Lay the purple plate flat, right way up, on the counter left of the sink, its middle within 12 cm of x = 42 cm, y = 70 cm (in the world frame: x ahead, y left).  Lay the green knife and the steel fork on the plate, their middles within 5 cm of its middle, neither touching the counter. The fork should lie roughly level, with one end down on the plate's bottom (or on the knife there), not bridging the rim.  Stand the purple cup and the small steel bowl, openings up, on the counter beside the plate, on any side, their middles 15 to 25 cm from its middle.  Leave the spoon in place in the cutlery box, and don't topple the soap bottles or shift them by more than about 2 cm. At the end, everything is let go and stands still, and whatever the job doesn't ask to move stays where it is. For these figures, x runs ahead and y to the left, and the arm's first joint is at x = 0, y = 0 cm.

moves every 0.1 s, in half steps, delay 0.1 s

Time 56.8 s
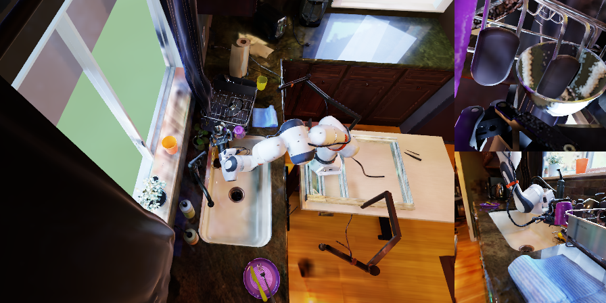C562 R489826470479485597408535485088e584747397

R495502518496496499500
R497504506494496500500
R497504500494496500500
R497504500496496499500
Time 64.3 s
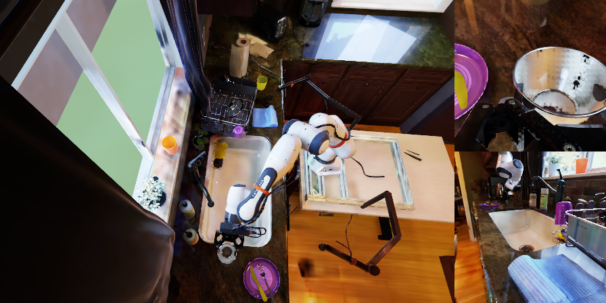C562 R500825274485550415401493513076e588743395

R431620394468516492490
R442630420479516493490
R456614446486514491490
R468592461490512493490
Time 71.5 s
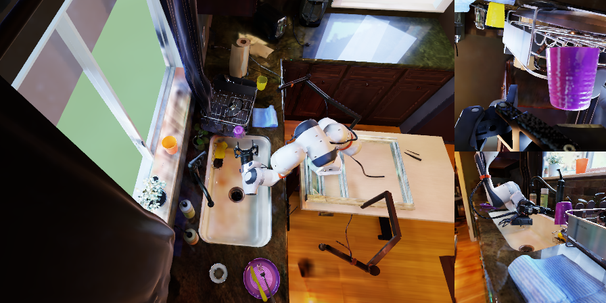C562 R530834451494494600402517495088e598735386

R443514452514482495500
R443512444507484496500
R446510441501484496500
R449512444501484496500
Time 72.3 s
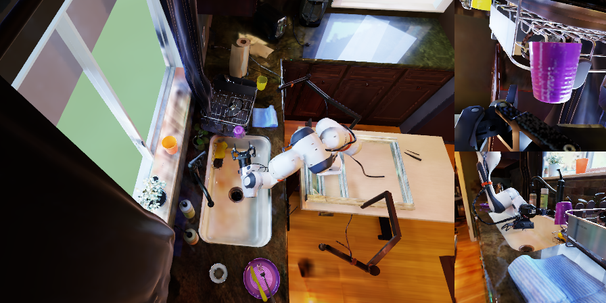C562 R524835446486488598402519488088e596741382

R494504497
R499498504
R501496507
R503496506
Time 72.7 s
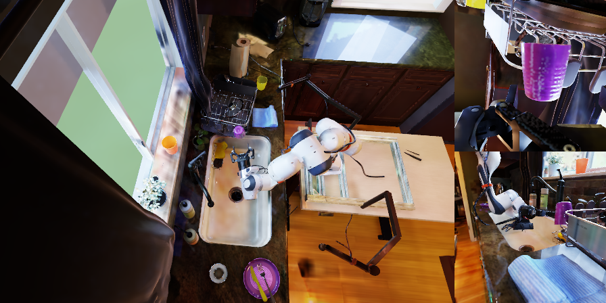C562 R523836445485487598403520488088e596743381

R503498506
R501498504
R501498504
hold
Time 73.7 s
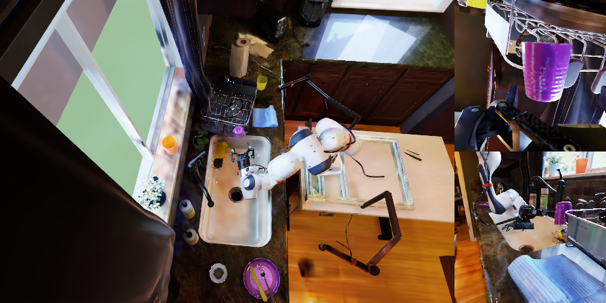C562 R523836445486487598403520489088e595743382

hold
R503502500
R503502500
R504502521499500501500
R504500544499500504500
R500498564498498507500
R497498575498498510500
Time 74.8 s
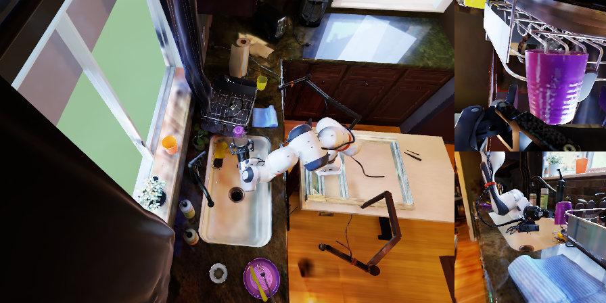C562 R522835460487486598402518489088e593741386

R491496554497496506500
R492496552497496506500e500496503
R494498537497498506500e503498497
R497498520497498506500
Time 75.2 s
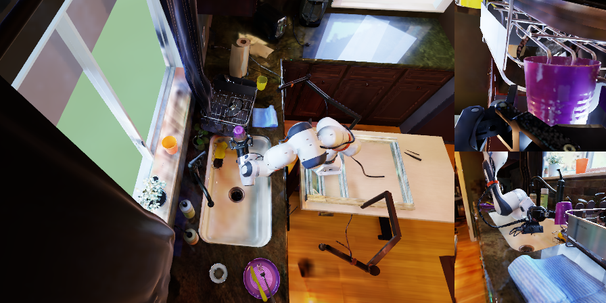C562 R522834467487486598402518489088e592741388

R496500504499496504500
R496500499499496504500
R496500499499496504500
R494498497499496504500
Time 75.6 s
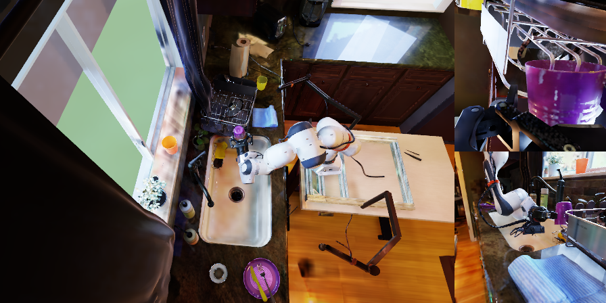C562 R522834468487487598402518489088e592741388

R496498499499496504460
R499498499500498503460
R500498500500498503460
R500498500501500501460
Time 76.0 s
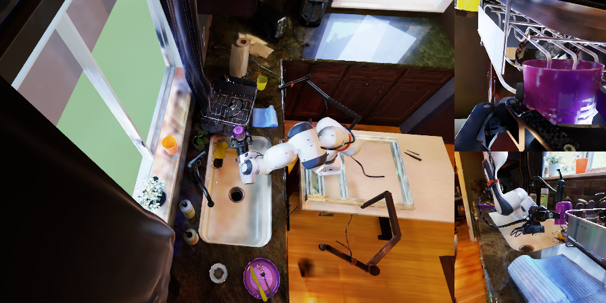C562 R521834468485487598402516488070e593741388

R499500501500500500460
R499500501500500500460
R499500501500500500460
hold
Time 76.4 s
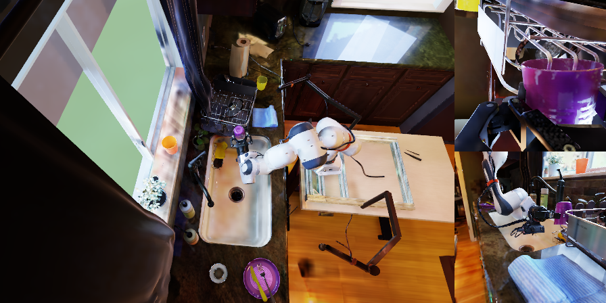C562 R521834468485487598402516487070e593740388

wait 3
R497478497
R497458494
R496422490
R497392486
R500374486
R506370486
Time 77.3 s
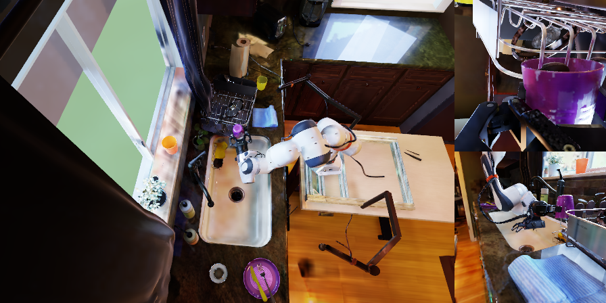C562 R518823466484487598402514486070e597734389

R510394487500504494490
R511412489501504496490
R511444492
R511466495503502494490
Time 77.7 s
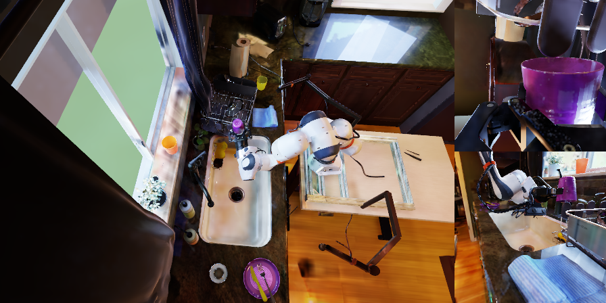C562 R518810465485488598402513487070e603726393

R509480494504502496490
R509486494506502494490
R506486494504502496490
R506486494504502496490
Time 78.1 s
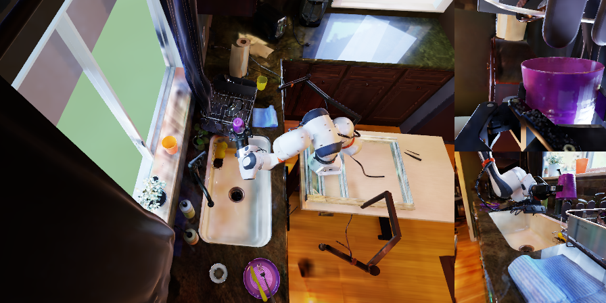C562 R519809465485488598402514487070e604724394

R503488494
R503490497
R501494499
hold
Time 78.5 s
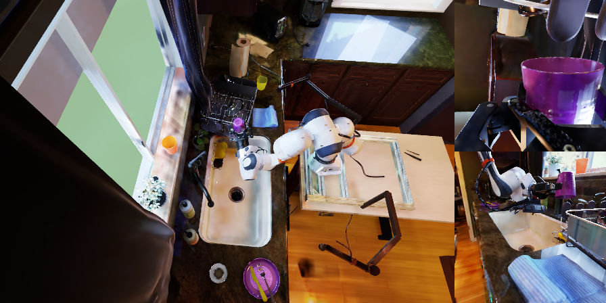C562 R519808464486487598402516488070e605724394

hold
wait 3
R500502483490500501490
R501504466480502503490
R501506432460504505490
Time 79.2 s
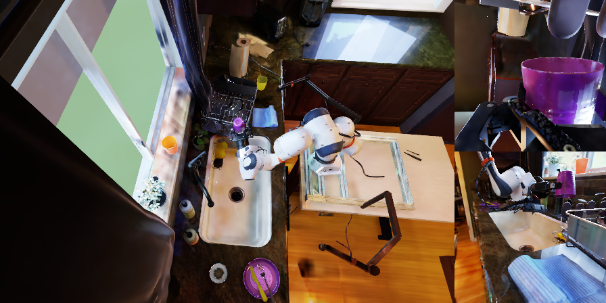C562 R519807463485488598402515487070e607722395

R502510404442506506490
R498510377426506507490
R495508363416506509490
R494510358411506508490
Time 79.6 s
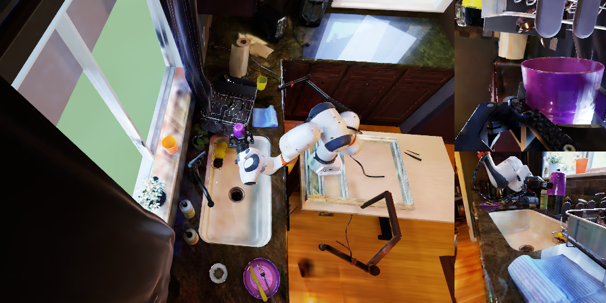C562 R520808445488521597401507486070e615715401

R495510357411508508490
R494512356412508507490
R492516354414508506490
R488518353414506506490
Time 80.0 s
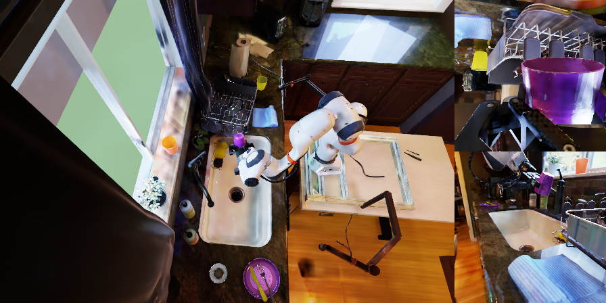C562 R520809426489556582401499488070e623709408

R487520354414506506490
R485518353415506504490
R485516353415508504490
R484514351417508503490
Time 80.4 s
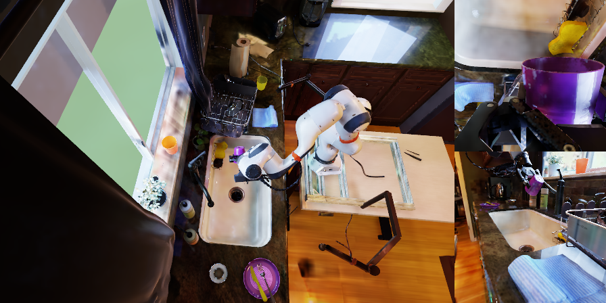C562 R520811404489585551401493491070e628706414

R483514350417508503490
R481516348418506502490
R483518350417506500490
R484520351417506500490
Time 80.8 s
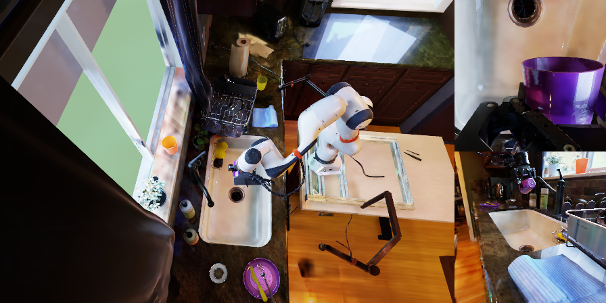C562 R518812381490599511401490496070e630705416

R484520351417508500490
R483522353419508500490
R477524353421508499490
R471528352422506497490
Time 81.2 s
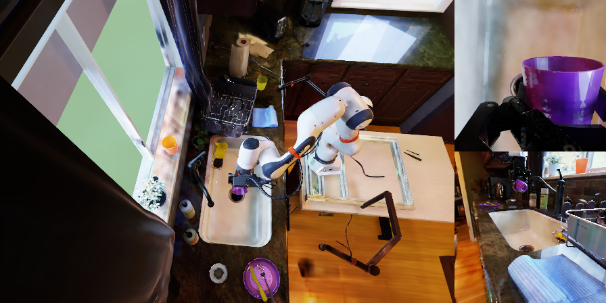C562 R519812357491594467400491500070e628705415

R466534352422506497490
R460536352424506496490
R453536348424506496490
R450536342424502493490
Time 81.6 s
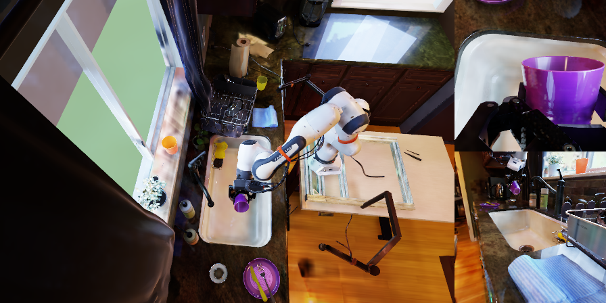C562 R520814334493573432400493503070e622709409

R449536338422500492490
R446538335421500490490e366592448
R443542335418500490490e356612452
R443548335420498489490
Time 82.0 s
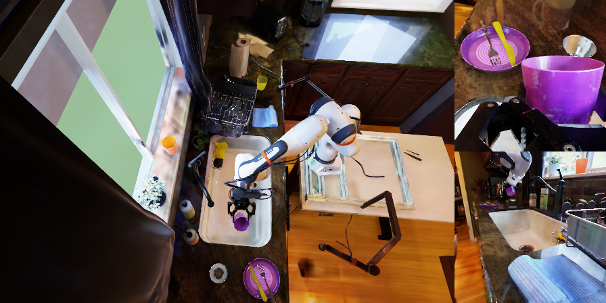C562 R519815309498540409400496500070e610718402

R439552336418498487490
R440580352429500488490
R441604368439500489490
R445622400458502488490
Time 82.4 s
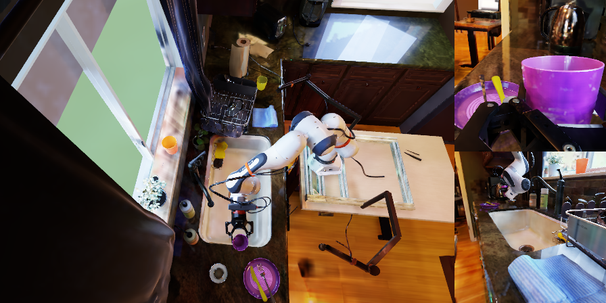C562 R518821286503506400400497496070e594734396

R447628428472504488490
R450612457482506490490
R454592475489508491490
R461572488492508491490
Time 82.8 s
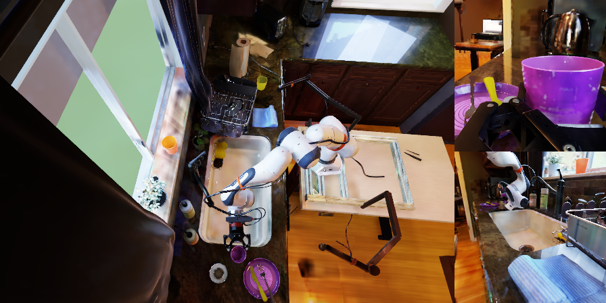C562 R516835277505496400400498495070e585752390

R466562494494508491490
R470550498496506490490
R475540500496506490490
R477536502496506490490
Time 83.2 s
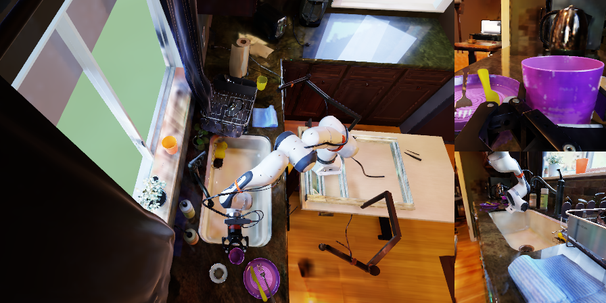C562 R514839276504495400400497496070e583757389

R480534503496506490490
R482534504497506489490
R482534504497506489490
R484530504497506489490
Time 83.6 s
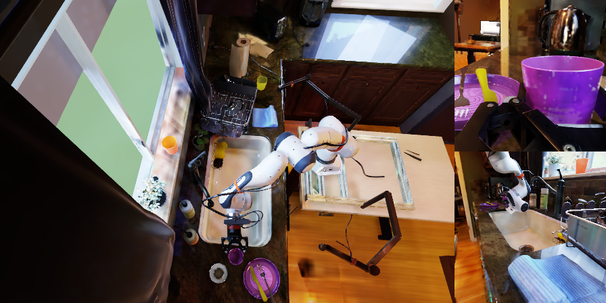C562 R513840276503494400400498497070e582759389

R487522504497504491490
R491510503497502494490
R493502501
hold
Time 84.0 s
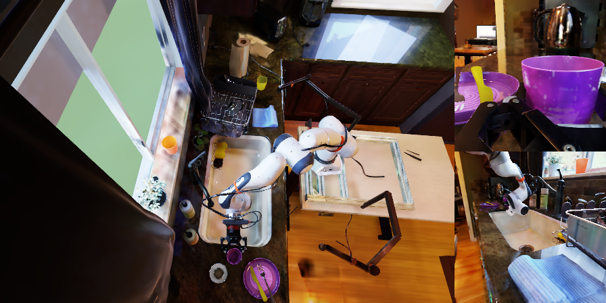C562 R511843277501492400400502498070e581762389

hold
hold
hold
hold
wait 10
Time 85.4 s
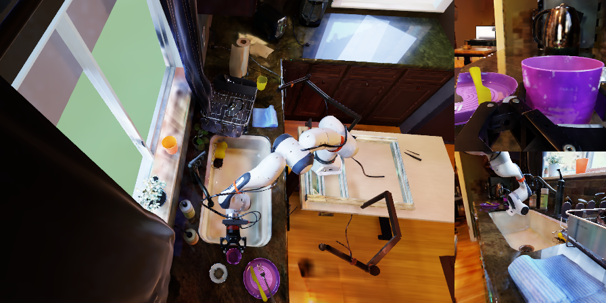C562 R511843276501492400400502499070e581762389

R503502503503500500519
R503502506503500500519
R503502506503500500519
R506496506500498500512
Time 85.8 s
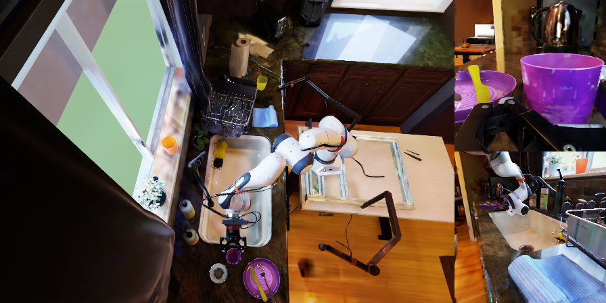C562 R511844277500494400400502500086e581762389

R505488523
R505482540
R509470569501498501500
R511454592506496503500
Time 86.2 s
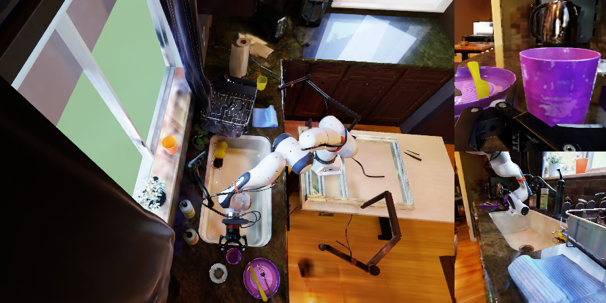C562 R510845280500495400400503500088e582759391

R525424604517496503500
R538398605528496503500
R551378593538496502500
R560370582547496502500
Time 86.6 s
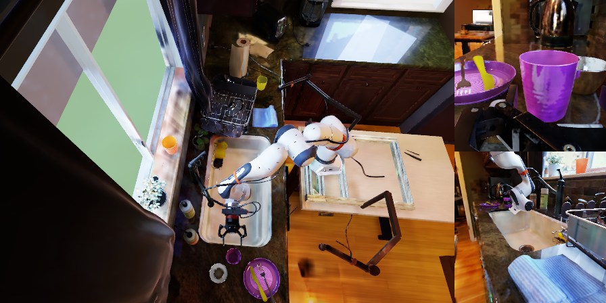C562 R511835295500510400400501500088e588743396

R563380567545496501500
R563394556540498501500
R556422546530498499500
R547444538523498498500
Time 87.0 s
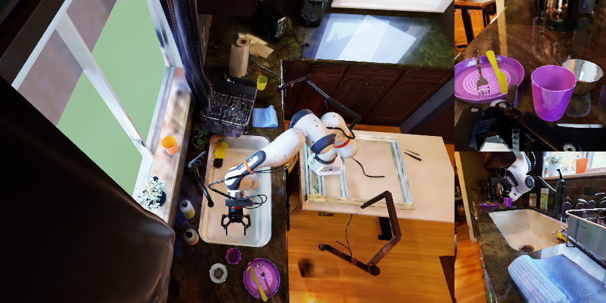C562 R515821302500528404400499500088e598727400

R535470525514498497500
R525484515507498496500
R518492505
R514496500
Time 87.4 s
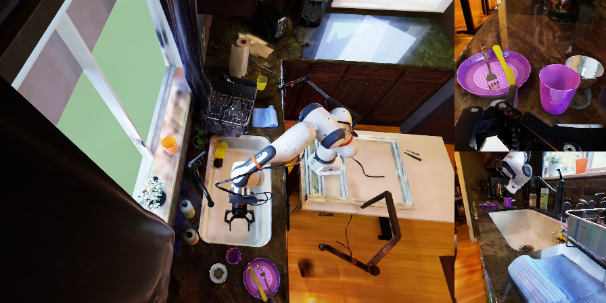C562 R518818305500534406400499500088e604721401

R510494499
R509490497
R509488497
R507488496
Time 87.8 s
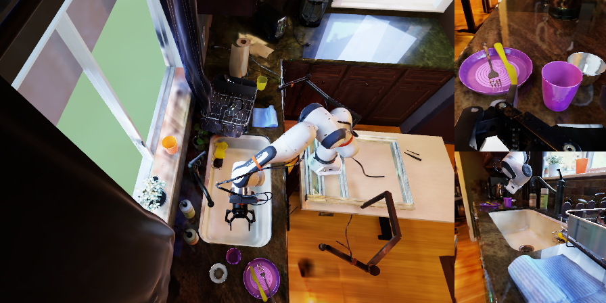C562 R519819305500535406400500500088e605720401

R506490497
R504492499
R501496501
hold
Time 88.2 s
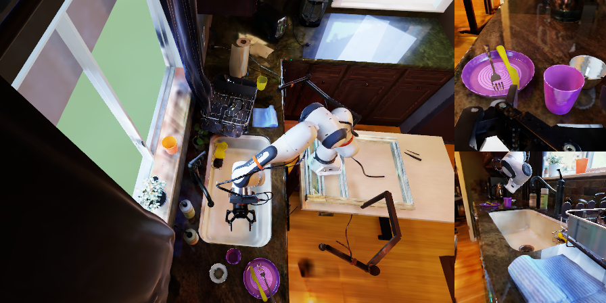C562 R520817305501535406400501499088e605720401

hold
hold
hold
hold
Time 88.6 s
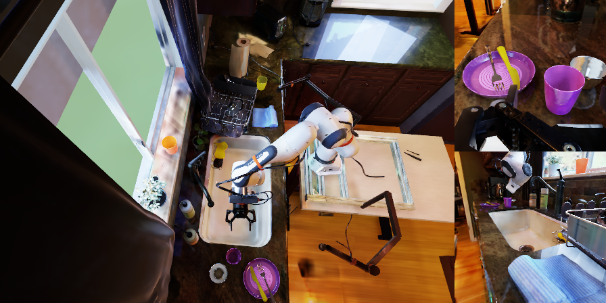C562 R520817305502534406400501499088e605720401

hold
hold
hold
hold
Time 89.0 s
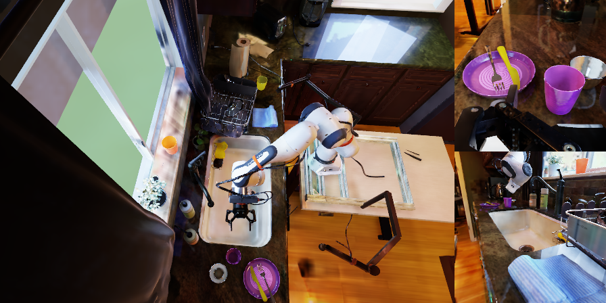C562 R520817305502534406400501499088e605720401

hold
hold
hold
hold
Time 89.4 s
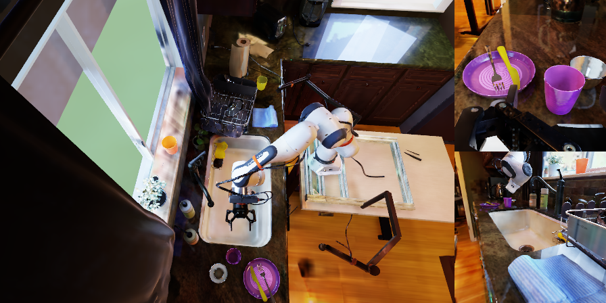C562 R520817305502534406400501499088e605720401

hold
hold
hold
hold
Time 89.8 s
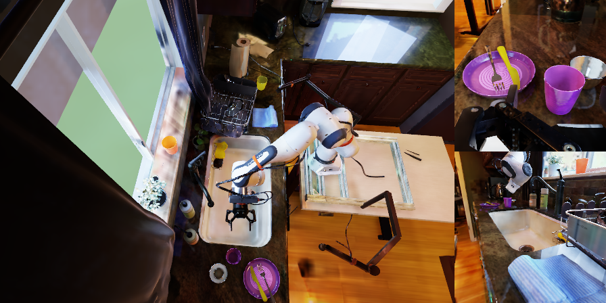C562 R520817305502534406400501499088e605720401

done
